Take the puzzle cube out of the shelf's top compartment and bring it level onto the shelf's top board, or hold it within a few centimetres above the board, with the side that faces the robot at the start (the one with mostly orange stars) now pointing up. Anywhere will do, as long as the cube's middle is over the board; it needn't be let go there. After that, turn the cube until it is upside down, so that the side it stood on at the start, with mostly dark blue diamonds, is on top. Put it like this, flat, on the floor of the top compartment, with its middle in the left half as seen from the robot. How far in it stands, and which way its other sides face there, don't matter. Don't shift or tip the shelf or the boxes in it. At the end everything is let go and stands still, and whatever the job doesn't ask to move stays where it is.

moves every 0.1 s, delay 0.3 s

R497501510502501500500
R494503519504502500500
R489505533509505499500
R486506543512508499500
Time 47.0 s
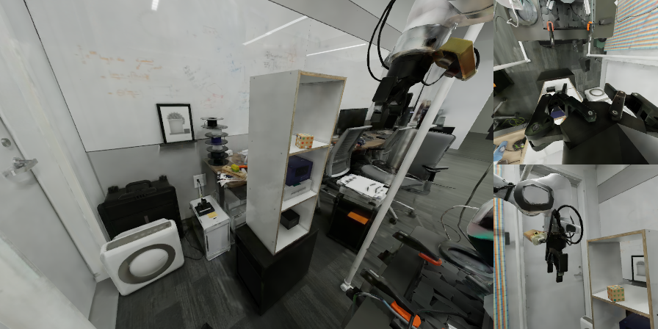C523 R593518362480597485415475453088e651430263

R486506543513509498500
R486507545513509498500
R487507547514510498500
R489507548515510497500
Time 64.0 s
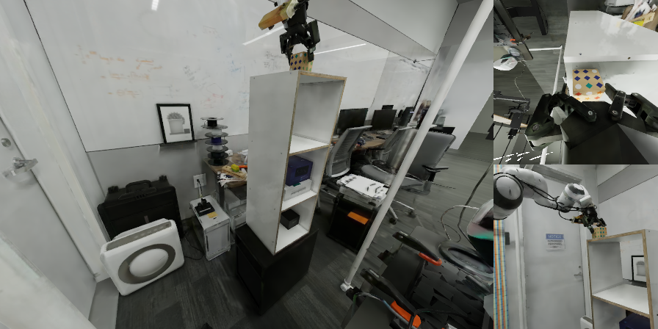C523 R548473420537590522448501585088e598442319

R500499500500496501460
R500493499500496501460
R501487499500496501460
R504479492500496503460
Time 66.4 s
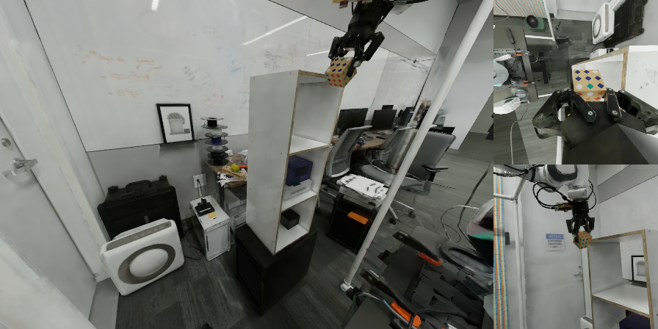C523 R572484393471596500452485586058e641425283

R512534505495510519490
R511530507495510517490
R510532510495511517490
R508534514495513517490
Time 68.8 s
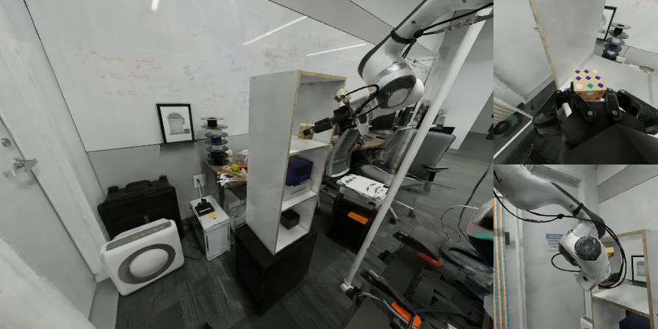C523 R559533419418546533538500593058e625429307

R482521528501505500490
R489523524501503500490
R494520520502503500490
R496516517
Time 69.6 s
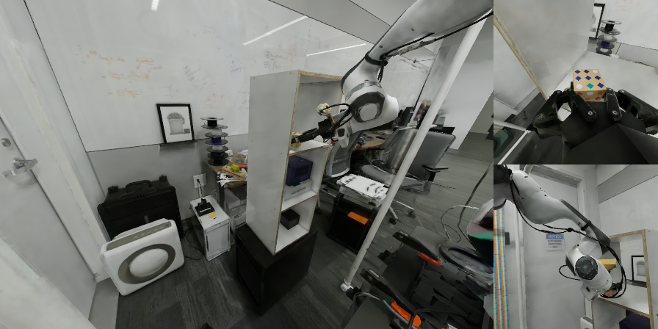C523 R551545427421544543548501588058e613434316

R499499511
R499499511
R499499511
R499499511
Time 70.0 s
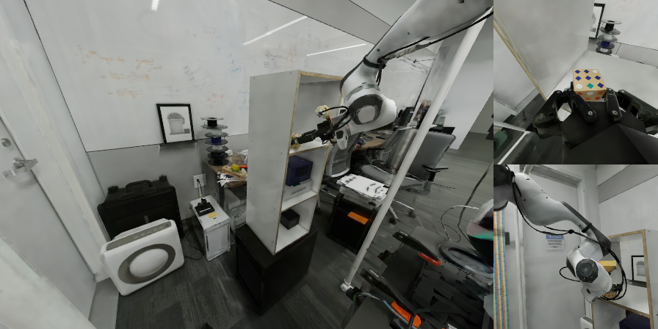C523 R550546427421544543548500588058e612435317

R499499510
R499499507
R499499504
hold
R502498498500500500531
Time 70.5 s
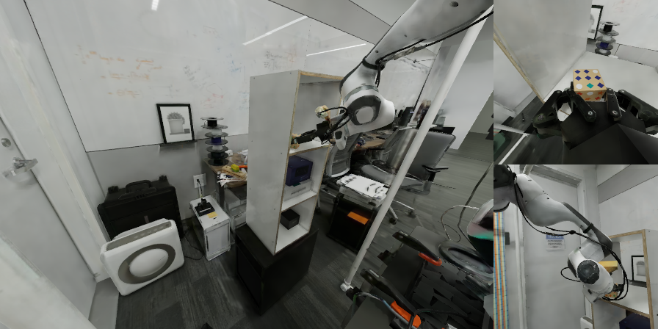C523 R550546430421542544549500587058e611436318

R504497496500500500531
R510493493500500500531
R516489489500500500523
R524482483500499500514
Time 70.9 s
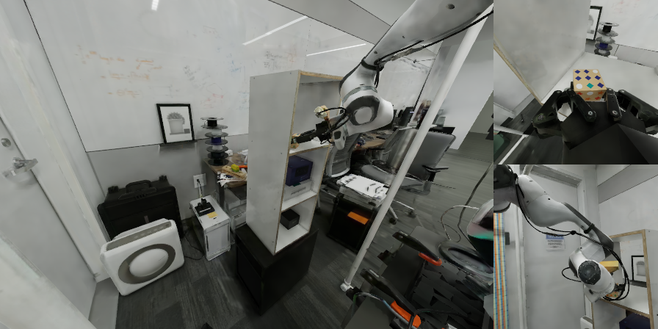C523 R550546431421542544549500587062e611436319

R530476475500499500505
R535471470
R537469466
R533472466
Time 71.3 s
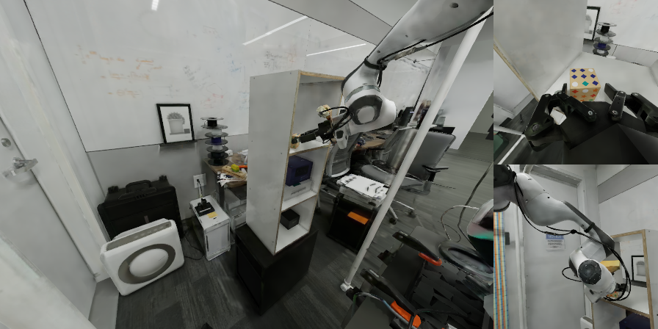C523 R554545431421542545550500587088e613435318

R528477468
R518485473
R510491478497499500500
R505496482497499499500
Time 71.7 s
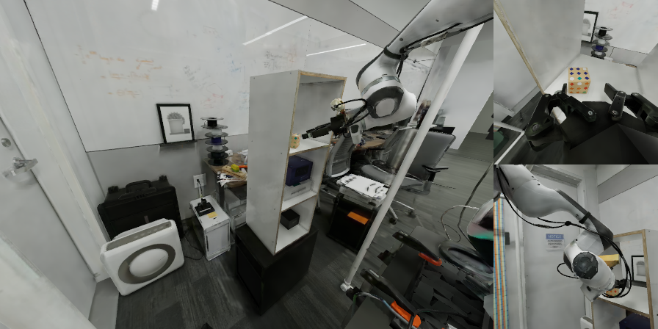C523 R563537427421541546549498587088e620431312

R504499485496499499500
R504500486496500499500
R504500487497500499500
R503498489
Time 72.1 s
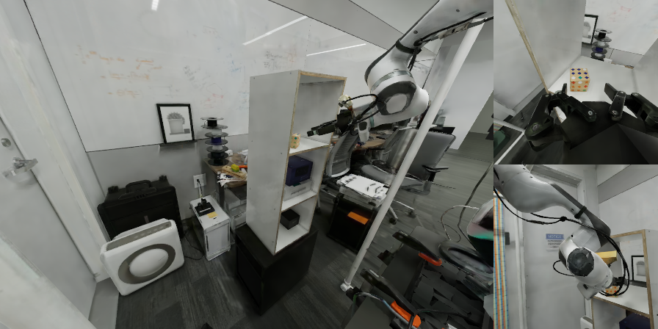C523 R566534424420540545549498587088e625429308

R502497492
R500498495
R500499498
hold
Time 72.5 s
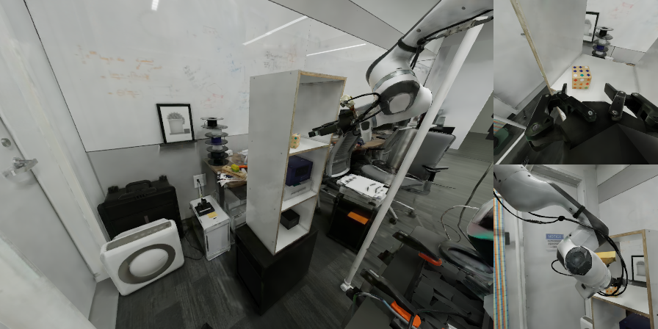C523 R566535422421542544549500587088e626429307

R499502501
R499502502
R500502502
R500502502
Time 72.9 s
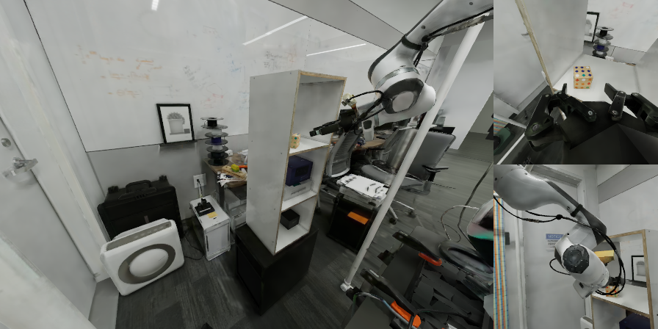C523 R567534421421542544549500587088e627428306

R500502502
R500502502
R500502502
R500502502
R500501502
R500501502
R500500503
R500500503
R499499503
R499499502
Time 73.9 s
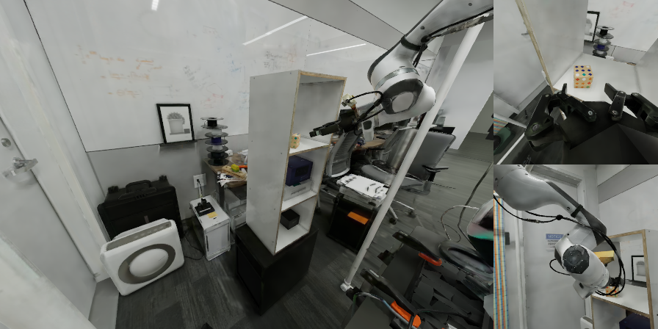C523 R567535420421542544549500587088e627428306

R500499502
hold
hold
hold
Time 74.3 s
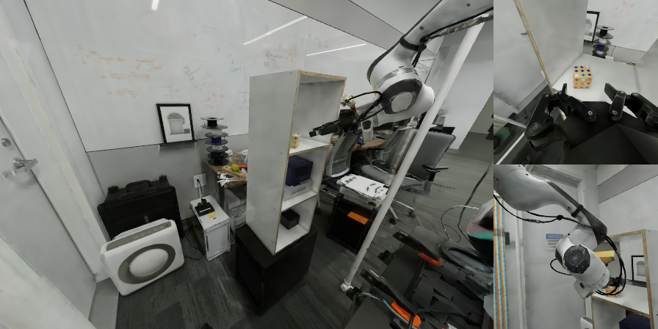C523 R567534421421542544549500587088e626428306

done
